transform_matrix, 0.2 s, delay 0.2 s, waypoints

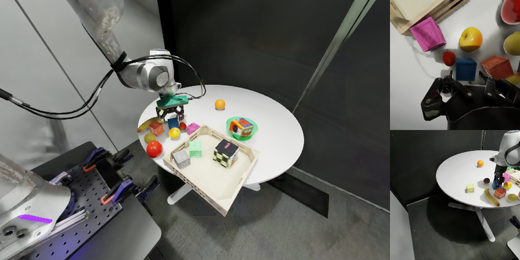R 548 33 45, 1 1 -100, -86 51 0, 79. Camera 204 -440 468, 57 50 -65, 64 -76 -2
matrix: -0.508 -0.861 0.007 0.548 -0.861 0.508 0.010 0.033 -0.012 -0.001 -1.000 0.045; gripper: 0.079

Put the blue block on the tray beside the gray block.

matrix: -0.508 -0.861 0.000 0.551 -0.861 0.508 -0.001 0.034 0.001 -0.001 -1.000 0.039; gripper: 0.038
